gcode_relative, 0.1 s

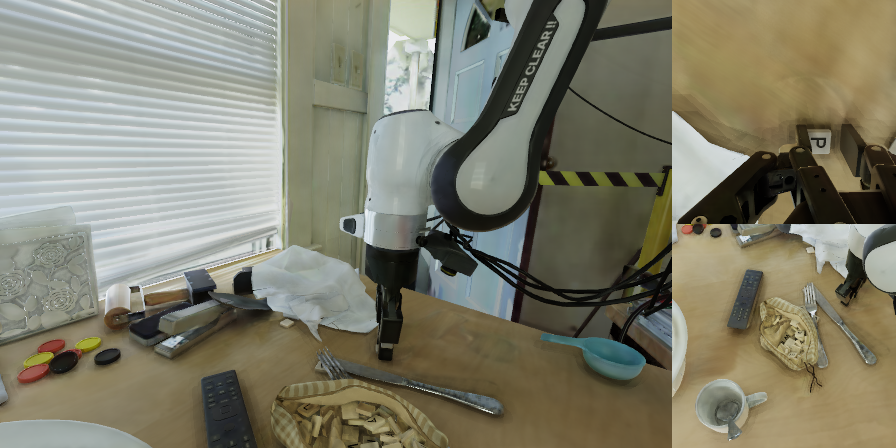R 528 -6 13, 1 0 -100, -16 99 0, 30. Camera 500 452 313, 23 -95 -23, -97 -24 2

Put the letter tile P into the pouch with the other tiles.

G91 G1 X-0.3 Y-0.1 Z-0.4 A0.0 B0.0 C0.0 S0.2
